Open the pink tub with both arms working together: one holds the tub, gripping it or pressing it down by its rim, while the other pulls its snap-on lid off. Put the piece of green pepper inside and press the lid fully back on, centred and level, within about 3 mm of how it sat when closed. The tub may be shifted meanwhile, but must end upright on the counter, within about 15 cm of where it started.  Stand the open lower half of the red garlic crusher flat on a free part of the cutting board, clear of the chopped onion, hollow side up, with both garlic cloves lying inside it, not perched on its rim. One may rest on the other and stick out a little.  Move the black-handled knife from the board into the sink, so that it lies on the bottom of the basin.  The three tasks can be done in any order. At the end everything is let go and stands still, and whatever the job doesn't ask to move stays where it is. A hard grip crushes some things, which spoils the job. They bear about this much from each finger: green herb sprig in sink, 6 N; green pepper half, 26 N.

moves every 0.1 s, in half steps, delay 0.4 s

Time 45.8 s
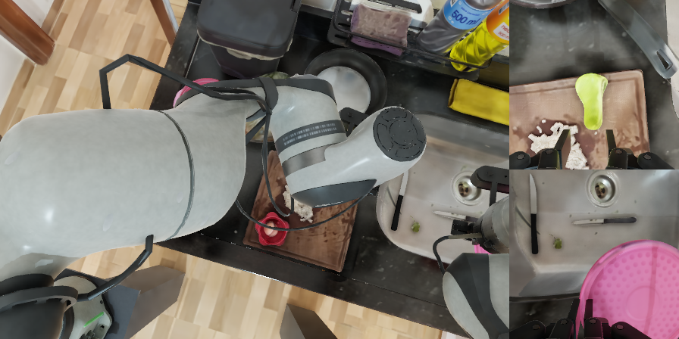C578 R609681250528596491592471473008e560544170 L541693281501600499591499459038e443566251

hold
L499524503
L500548504
L504566502
L507564503500498500500
L505542504
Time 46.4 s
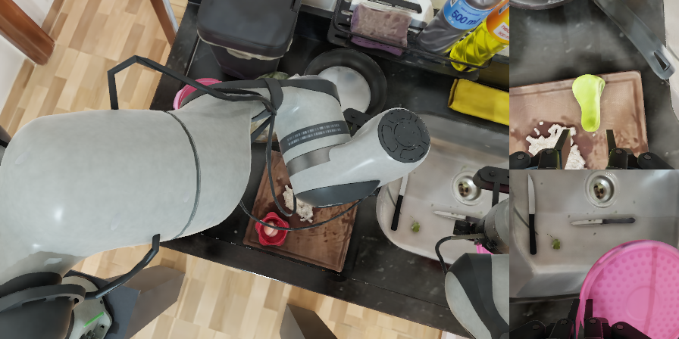C578 R609681250528596492592471473008e560544170 L542694281500600499591500458038e445568252

L506530501
L503516501
L503512501
L501506502501500497486
L503502501501500497486
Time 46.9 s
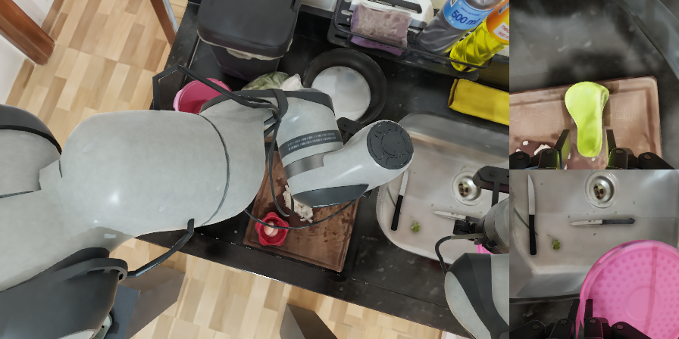C578 R609681251528596492592470473008e560544170 L542708281499600499591501459038e449573254

L500500500500500500489
hold
hold
hold
hold
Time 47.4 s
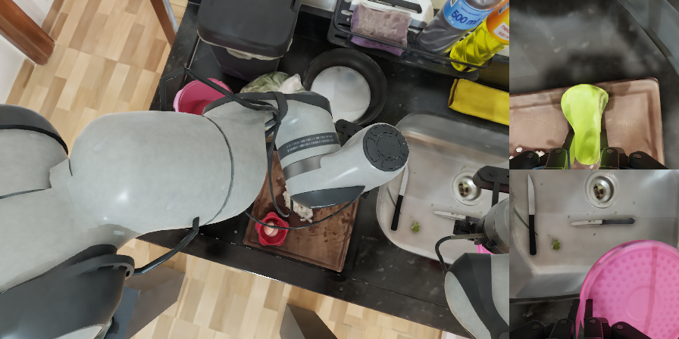C578 R609681251528596492592470473008e560544170 L542709281500600499591500459025e450574255

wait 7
L500490500
L500482500
L500464500
L497454499
L497448499
L496450498
L496474498
